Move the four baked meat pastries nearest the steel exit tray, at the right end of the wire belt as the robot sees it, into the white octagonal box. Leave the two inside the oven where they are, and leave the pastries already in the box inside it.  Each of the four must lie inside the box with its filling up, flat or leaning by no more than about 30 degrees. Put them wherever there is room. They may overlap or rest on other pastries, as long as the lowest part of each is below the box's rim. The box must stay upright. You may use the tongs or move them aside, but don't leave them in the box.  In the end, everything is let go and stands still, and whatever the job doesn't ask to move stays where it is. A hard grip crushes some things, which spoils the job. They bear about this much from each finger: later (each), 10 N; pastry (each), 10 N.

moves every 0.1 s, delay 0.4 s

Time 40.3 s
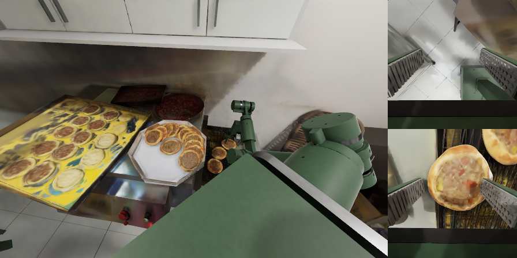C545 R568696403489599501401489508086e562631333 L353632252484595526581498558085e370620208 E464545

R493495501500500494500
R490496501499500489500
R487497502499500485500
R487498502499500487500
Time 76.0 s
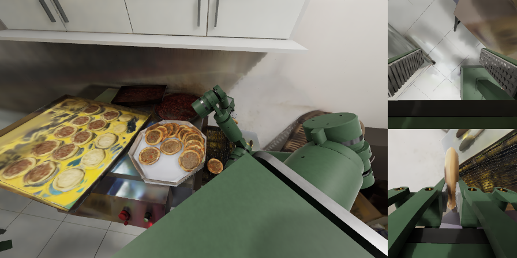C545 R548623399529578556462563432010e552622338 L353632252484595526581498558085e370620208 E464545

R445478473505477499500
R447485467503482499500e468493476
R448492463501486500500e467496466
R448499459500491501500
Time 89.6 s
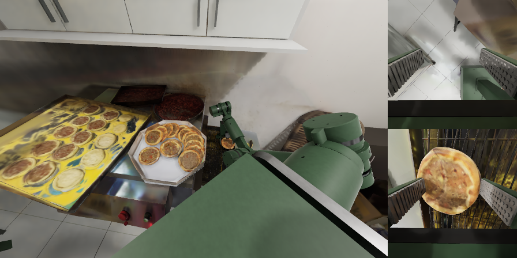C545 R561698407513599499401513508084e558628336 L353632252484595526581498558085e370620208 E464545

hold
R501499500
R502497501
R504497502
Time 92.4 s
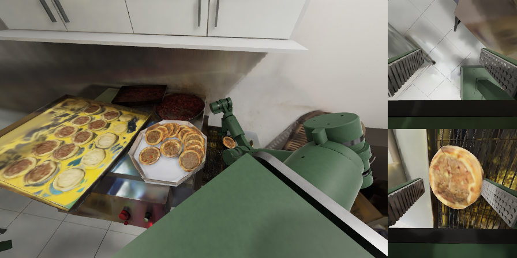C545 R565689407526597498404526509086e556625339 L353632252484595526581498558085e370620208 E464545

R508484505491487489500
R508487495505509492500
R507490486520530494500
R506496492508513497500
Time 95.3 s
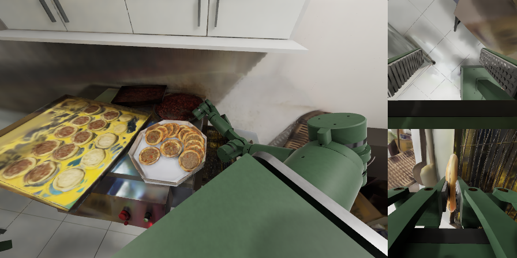C545 R568682406554584495416554508009e550619343 L353632252484595526581498558085e370620208 E464545

R498496501
R496492501
R493481500500496499500
R490471500500493499500
R488459499501485500500
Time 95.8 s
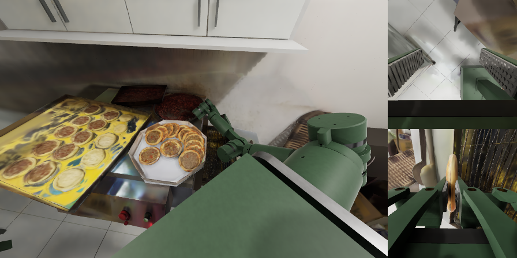C545 R568681406554584495416554508009e549619343 L353632252484595526581498558085e370620208 E464545

R488449498501477499500
R490444496501469498500
R492438494502463498500
R488440492502462498500
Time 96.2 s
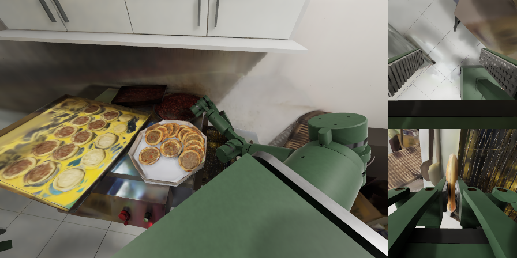C545 R564668406555584503417555496009e549619341 L353632252484595526581498558085e370620208 E464545

R483443492503462498500
R473448491504463498500
R465453489505464498500
R455458487506465498500
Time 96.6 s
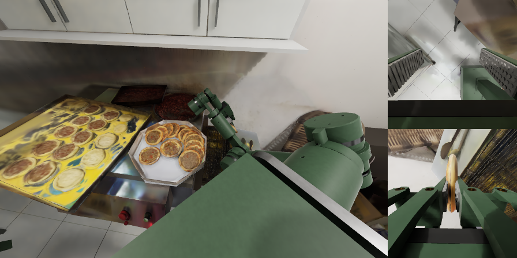C545 R560641403548582533433558454009e551623337 L353632252484595526581498558085e370620208 E464545

R448462486507467498500
R446466483507469499500e475491493
R445469481506470499500e472491489
R444476476504473499500
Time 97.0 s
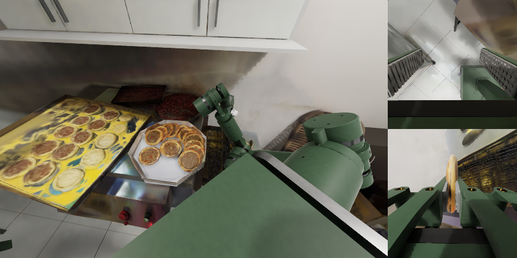C545 R544620398524577559470564429009e550621338 L353632252484595526581498558085e370620208 E464545

R445482472503477500500
R446489467502482500500
R445495464501485500500e474498468
R445499463500486500500e476500463
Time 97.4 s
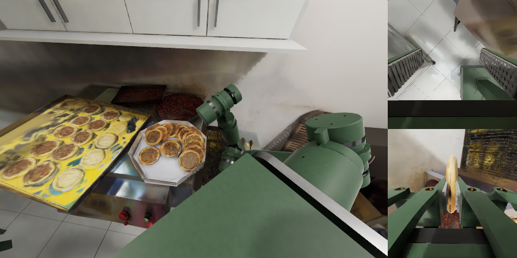C545 R520607389495571570505570429009e540617334 L353632252484595526581498558085e370620208 E464545

R446501462499487500500
R448503465499488500500
R449506467499489500500
R450509469499491499500
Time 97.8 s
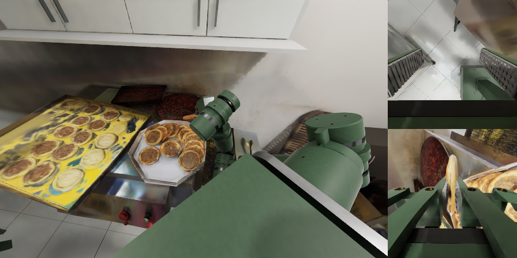C545 R495604374477570568522572434009e530615324 L353632252484595526581498558085e370620208 E464545

R451510471498492499500
R452510472498492499500
R453511473498493499500e493493497
R460510477499494499500e494492504
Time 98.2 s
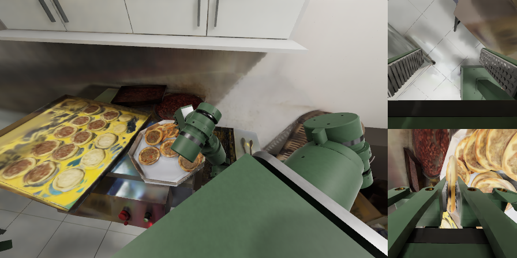C545 R472607359466570563533571438009e524615313 L353632252484595526581498558085e370620208 E464545

R468506483500495499500
R478504488499497500500
R486502492499498500500
R493501496e499496510
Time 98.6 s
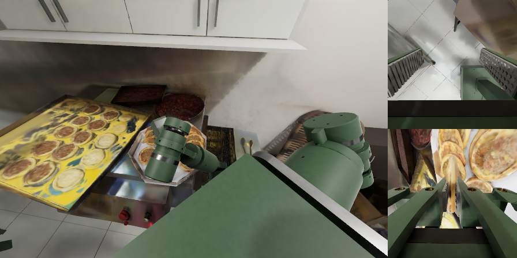C545 R452612348461573557541569440009e521613308 L353632252484595526581498558085e370620208 E464545

Re501497511
R501499502
R500499500
hold
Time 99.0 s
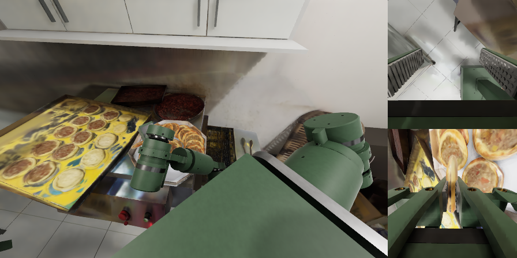C545 R445613343459574554544568441009e519611308 L353632252484595526581498558085e370620208 E464545

hold
R500503500
R500507500
R500512500
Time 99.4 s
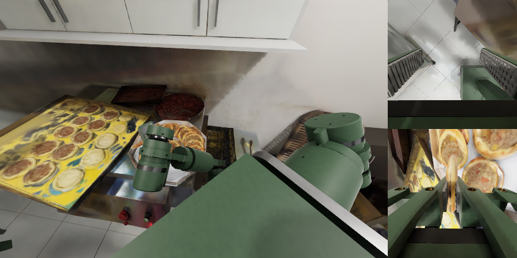C545 R445613344459573554544568441009e520611310 L353632252484595526581498558085e370620208 E464545

R500516500499500499500e508505512
R500513500e506501514
R500507501
R500505500500500500517
R500504500500500500517
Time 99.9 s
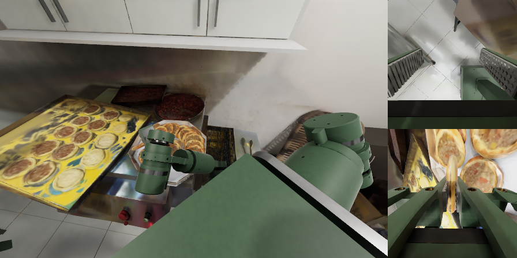C545 R445618343459574553544567441009e522613310 L353632252484595526581498558085e370620208 E464545

R503508495498500499529e502500506
R506512491496500497519e502500506
R508513491496500497528
R509514489495500497519
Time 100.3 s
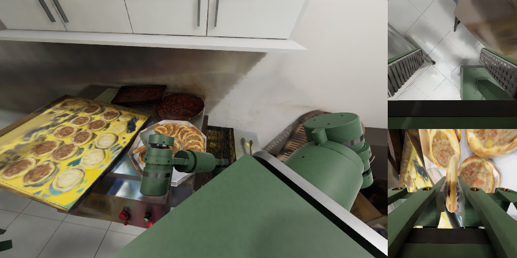C545 R445621344459574554545567441023e523614313 L353632252484595526581498558085e370620208 E464545

R509512488495500496526
R508509488495500496517
R504505494497500498511e498497504
Re499497507
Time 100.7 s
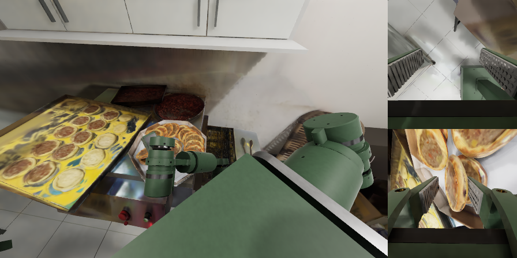C545 R448627339463579548548561437055e524615314 L353632252484595526581498558085e370620208 E464545

hold
hold
hold
hold
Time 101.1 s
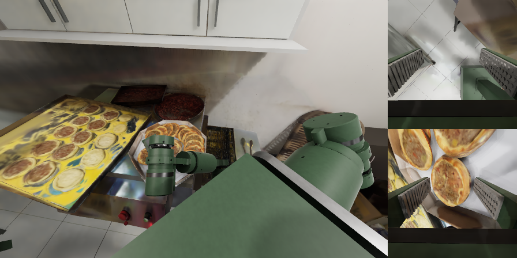C545 R450629336466583545550556434070e524615313 L353632252484595526581498558085e370620208 E464545

R499491501500500500515
R497483502500500500515
R495469505500500500511
R494458508
R494465506501499501500e485473513
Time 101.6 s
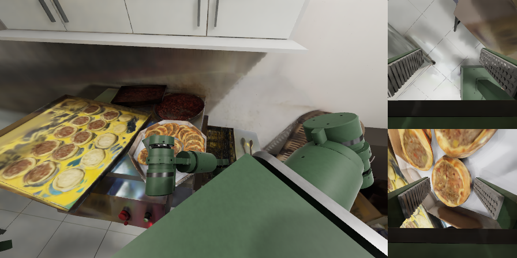C545 R450628337466583545550556434073e522612314 L353632252484595526581498558085e370620208 E464545

R495476504e492481512
R498488503
R499497500
hold
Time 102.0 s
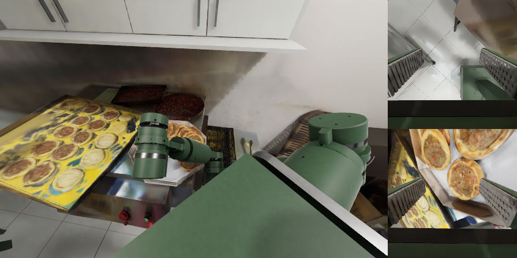C545 R448614339466583545550556434083e516604316 L353632252484595526581498558085e370620208 E464545

hold
hold
hold
hold
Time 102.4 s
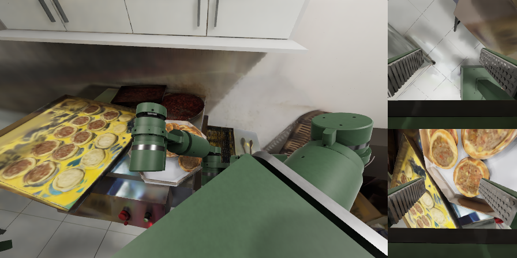C545 R448611340466582545550557434083e515601318 L353632252484595526581498558085e370620208 E464545

hold
hold
hold
hold
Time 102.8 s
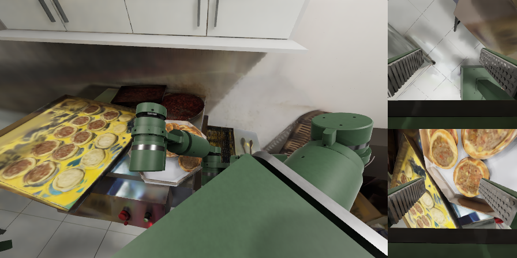C545 R448611340466582545550557434083e515601318 L353632252484595526581498558085e370620208 E464545

hold
hold
hold
hold
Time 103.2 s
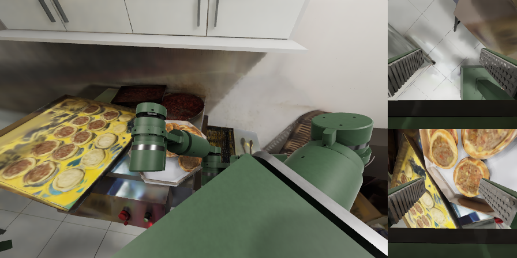C545 R448611340466582545550557434083e515601318 L353632252484595526581498558085e370620208 E464545

done
